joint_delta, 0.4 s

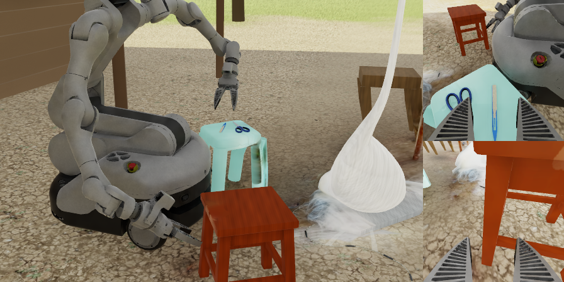R joints -54 -29 11 -42 -2 28 59, 424 -340 181, 58 56 -59, 71 -71 1, 80. L joints -67 88 175 -58 -60 -57 -72, 283 435 425, 10 -71 -69, -99 -13 0, 80. Camera 971 -1676 1060, -32 88 -34, 94 34 0

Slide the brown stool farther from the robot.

R497499500499499493501501 L500500500500500500500501
